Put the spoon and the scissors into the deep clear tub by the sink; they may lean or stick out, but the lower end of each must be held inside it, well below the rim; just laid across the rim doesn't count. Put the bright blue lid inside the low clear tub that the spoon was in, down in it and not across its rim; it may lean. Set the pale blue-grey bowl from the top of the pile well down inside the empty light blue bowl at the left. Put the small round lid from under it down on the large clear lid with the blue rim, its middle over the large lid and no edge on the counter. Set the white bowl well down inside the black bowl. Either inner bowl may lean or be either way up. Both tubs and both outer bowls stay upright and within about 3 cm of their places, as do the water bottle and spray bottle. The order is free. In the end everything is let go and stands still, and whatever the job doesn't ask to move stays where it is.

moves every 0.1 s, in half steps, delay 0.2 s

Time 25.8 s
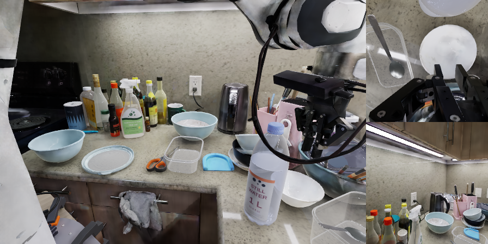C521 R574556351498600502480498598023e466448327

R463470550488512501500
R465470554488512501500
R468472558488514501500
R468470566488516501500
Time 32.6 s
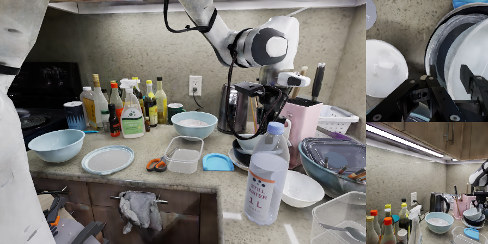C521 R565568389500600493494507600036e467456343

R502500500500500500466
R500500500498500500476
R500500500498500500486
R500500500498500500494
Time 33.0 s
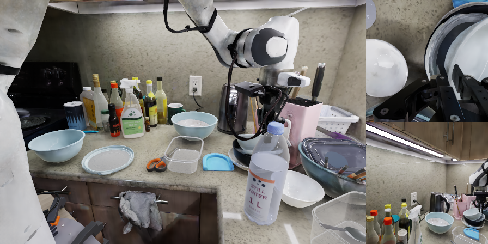C521 R566568389500600494494506600010e467456343

R500500500498500500494
R500500500498500500494
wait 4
R494478496
R486456493
R471430490
R459408485
R437410484500500500494
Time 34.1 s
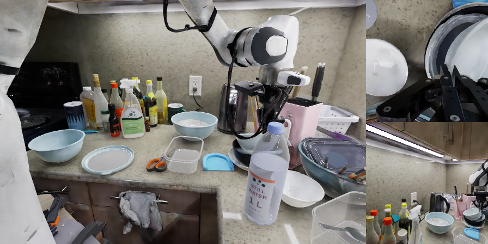C521 R565567389500600493494507600006e466455342

R417422483
R405438484500500500494
R393454487498496500494
R389466487498494500494
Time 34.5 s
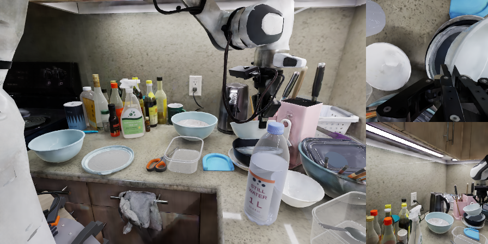C521 R559555389501600494491506599006e460449337

R387470487500494500494
R409478488
R411480490502494500494
R409482494502494498494
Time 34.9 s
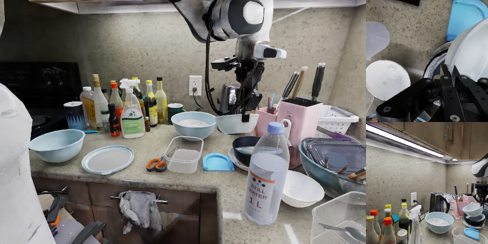C521 R545551389500600492487508599006e452443331

R402484496502492498494
R418484499504494496494
R416486499504494496494
R416486499504494496494
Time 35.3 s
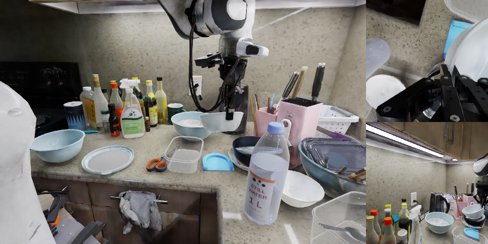C521 R532549389499600492481508598006e446439324

R406488502504492496494
R424490503506494496494
R422492503506494496494
R418492501506494494494
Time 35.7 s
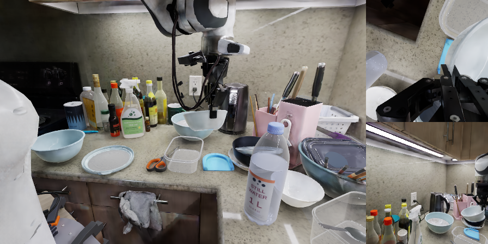C521 R520548390499600491476508597006e441437318

R410494502504492494494
R424492503504494494494
R422492503506494496494
R420494503506494496494
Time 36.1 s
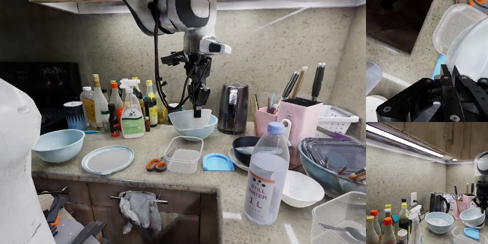C521 R507548391499600492471508595006e437435312

R412496504506492496494
R428496505506494496494
R424494505506494496494
R422494505506494496494
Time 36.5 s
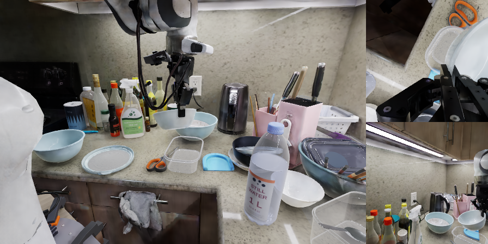C521 R495548392499600492465507594006e433435306

R412496506506492496494
R426496505506494496494
R424496507506494496494
R420496507506494496494
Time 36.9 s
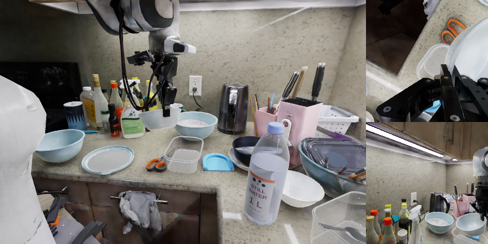C521 R483548392500600492460508591006e430435302

R410496510506494498494
R424496509506496498494
R420496509508496499494
R414496510508496501494
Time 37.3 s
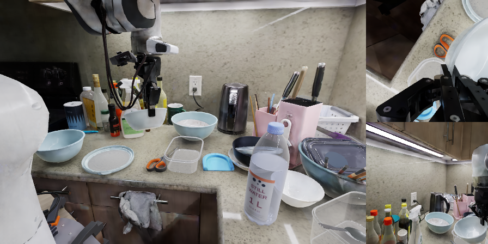C521 R472548393502600491455509589006e427435298

R404496510508494501494
R420496509508496501494
R416496509508496501494
R412496510506496502494
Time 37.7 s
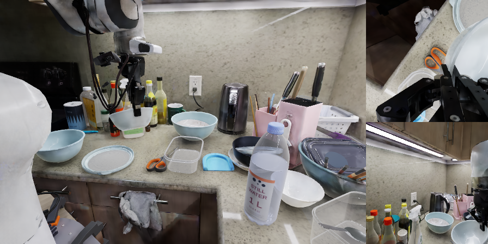C521 R460548394503600492450509586006e425435295

R403496512506496504494
R419496511506498504494
R416496509506496504494
R414496510506496504494
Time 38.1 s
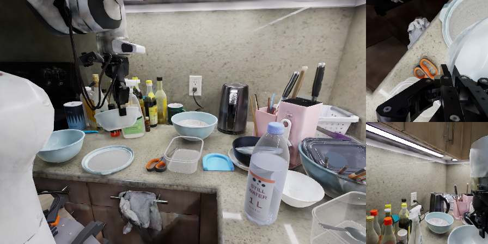C521 R448548396504600492445508583006e424436292

R402496510506494504494
R418496509506498504494
R416498509506496502494
R414498510504496504494
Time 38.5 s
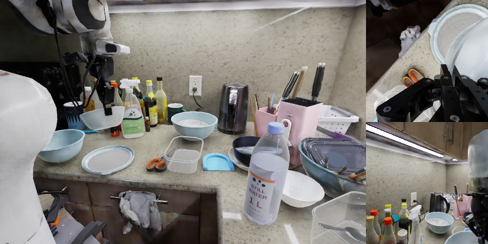C521 R436548397504600493441508580006e424436291

R402500510504494504494
R419498511504498504494
R417500513504498504494
R413502518504496504494
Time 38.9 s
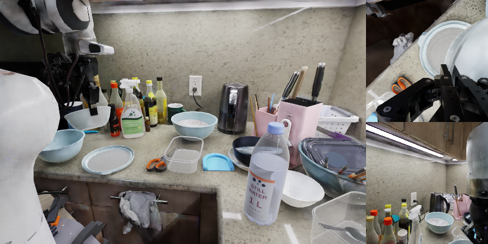C521 R424548397504600493436508577006e423436291

R401504520504494506494
R415504521504496506494
R415510521502498506494
R417514523502500506494
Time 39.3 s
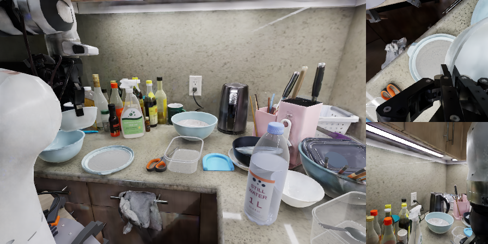C521 R413549397505600495432507573006e422436292

R419516523502500506494
R423516523
R437512520500502506494
R447512519500504506494
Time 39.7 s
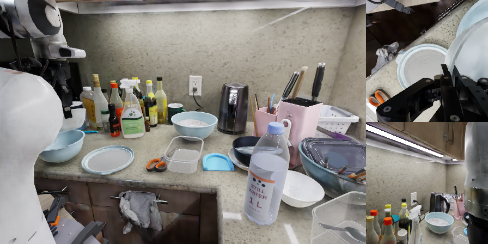C521 R403551398505600496429507571006e422435295

R455512519502504506494
R459514519502506506494
R461512517502506506494
R463510514500506504494
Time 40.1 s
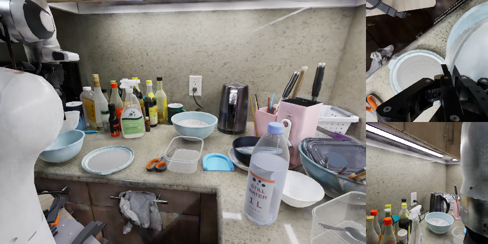C521 R397553399505600495428507569006e421435298

R465510514500506504494
R465508514502506506494
R469508516502506506494
R473504514502506506494
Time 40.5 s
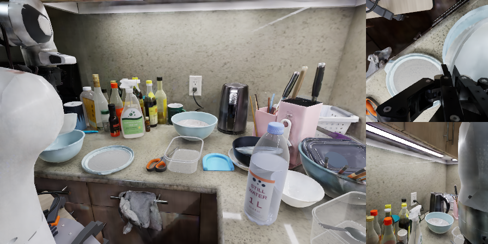C521 R394556399505600495428507569006e421435300

R477500514502506504494
R479498513502506504494
R481496513502506504494
R483496513502506504494
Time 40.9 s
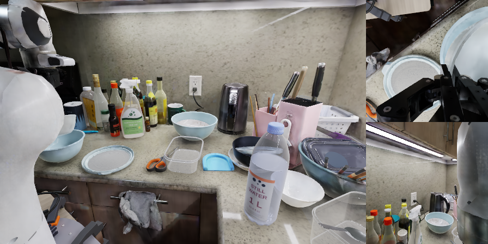C521 R393557399505600495428507569006e421435302

R483496513502506504494
R485498511500504504494
R488500507
R492500505
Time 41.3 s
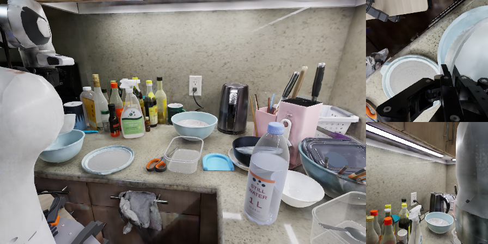C521 R392556400504600496429506570006e421435302

hold
hold
hold
hold
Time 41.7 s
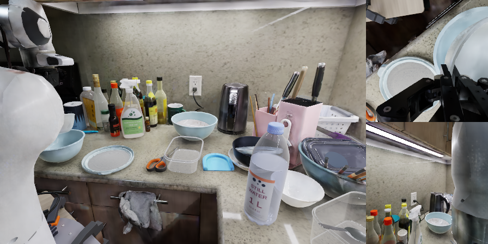C521 R391556401503600496430505571006e421435304

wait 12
R500520502
R500542506502500500494
R499570510
R499586510
R501582508
R505574508
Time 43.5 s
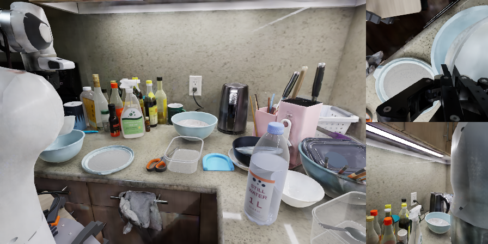C521 R390560402502600497430504571006e421435306

R508562507
R510552505
R510546505
R512540503
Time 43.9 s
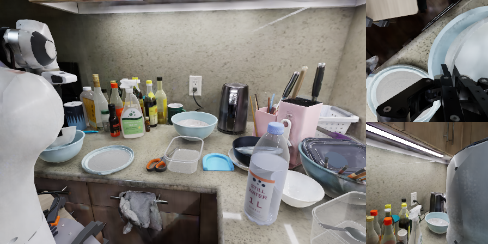C521 R389570402501600496430504571006e420436314

R512534503
R512532503
R512530503
R512532503
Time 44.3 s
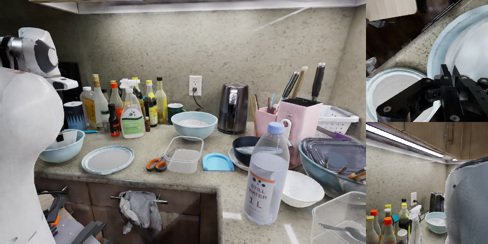C521 R389574402501600495430504571006e420436318

R512528501
R512522501
R510516501
R510512501
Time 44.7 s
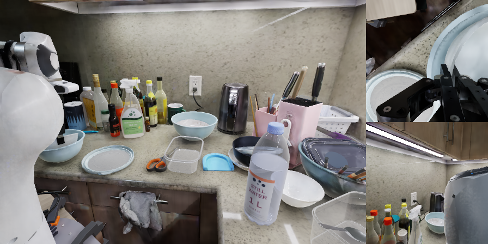C521 R389577403501600495430504571006e420437321

R510510501
R510510501
R506508500
R504504500
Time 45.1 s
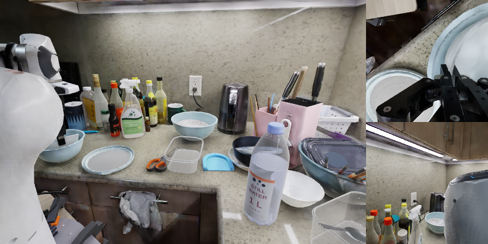C521 R390578403502600496430505571006e420437322

hold
hold
hold
R500498500500502500514
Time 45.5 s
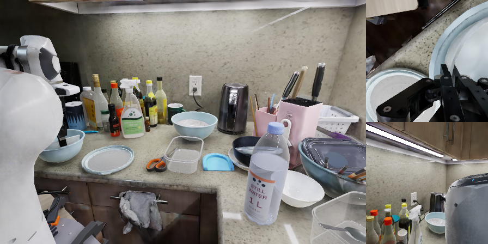C521 R390579403503600496430505571006e420437322

R500498500500502500512
R500498500500502500512
hold
hold
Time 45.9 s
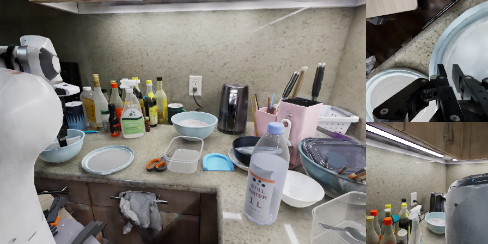C521 R390579403503600496430505571016e420437322

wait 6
R500476500
R500454502
R504430500
R508416497
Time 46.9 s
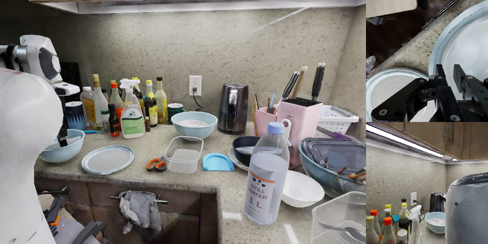C521 R390578403503600497431504572018e420437321

R538410498498504502500
R566412498498508504500
R590434496498512506500
R598456496499516508500
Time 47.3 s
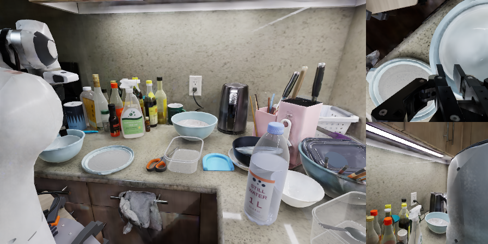C521 R393568404505600499433504574018e420435313

R598476490497518508500
R569490486496512506500
R567498486496512506500
R569502486497514508500
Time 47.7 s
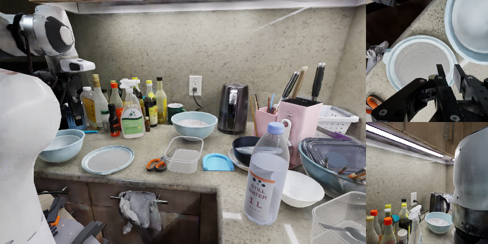C521 R408560406504600500441502581018e422435305

R581502489499516508500
R565502490499512508500
R568506492501514508500
R570508496503514508500
